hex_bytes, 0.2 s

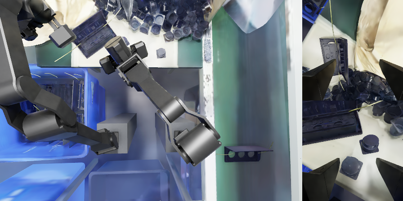R -104 593 220, -32 74 59, 89 4 45, 64. L -298 453 273, -21 93 30, -56 -36 74, 75. Camera 643, 4 100 2, 100 -4 0

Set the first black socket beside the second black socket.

8B086288B6FE72E9554388008008008008008001EC
